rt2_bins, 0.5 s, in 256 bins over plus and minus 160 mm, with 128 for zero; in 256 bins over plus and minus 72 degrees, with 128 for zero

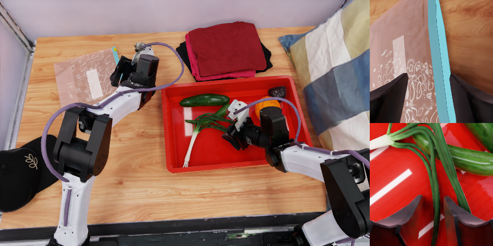R 342 -140 22, 53 66 -54, 78 -62 0, 28. L 558 211 34, 74 47 -47, 11 -78 -61, 55. Camera 11 17 866, 40 -2 -92, -5 -100 0

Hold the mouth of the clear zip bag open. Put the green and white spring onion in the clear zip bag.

0 128 128 128 128 128 128 177 127 130 129 128 128 129 93
